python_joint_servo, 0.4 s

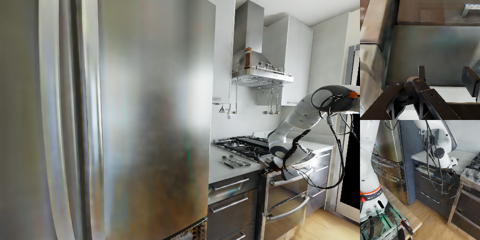R joints -20 27 6 -119 117 168 -135, 612 -187 -31, 64 5 -77, -8 100 0, 53. Camera -52 720 450, 93 -35 -9, -35 -94 2
arm.servo_j([-0.357, 0.476, 0.101, -2.079, 2.034, 2.932, -2.351])
arm.gripper.move(0.053)

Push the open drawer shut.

finish()
